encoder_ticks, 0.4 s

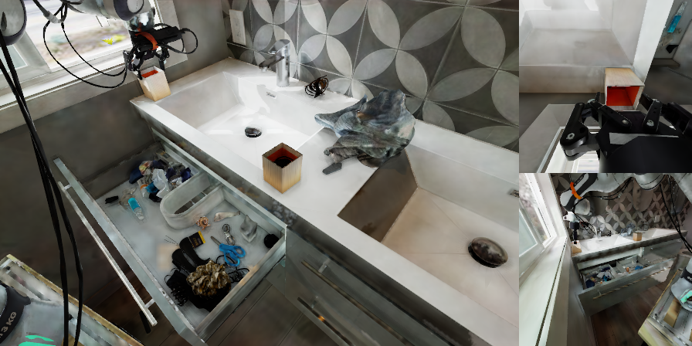R joints 9 40 12 -74 4 121 -58, 719 274 78, 5 22 -97, -96 27 1, 88. Camera 118 -495 448, 61 36 -71, 46 -89 -6
2151,2505,2186,1204,2090,3421,1393,88

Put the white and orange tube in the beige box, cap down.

2139,2435,2186,1166,2095,3388,1393,88
